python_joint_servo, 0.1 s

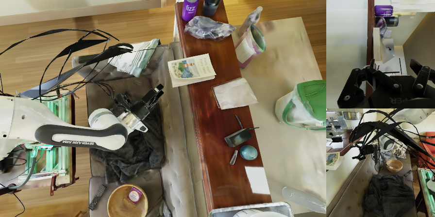R joints -5 12 1 -125 130 119 -57, 709 95 678, 79 62 3, -1 -4 100, 88. Camera 681 -138 1354, 3 21 -98, 99 -13 0
arm.servo_j([-0.084, 0.211, 0.010, -2.183, 2.266, 2.073, -0.989])
arm.gripper.move(0.088)

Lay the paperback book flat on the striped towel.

arm.servo_j([-0.077, 0.250, 0.007, -2.148, 2.304, 2.124, -1.029])
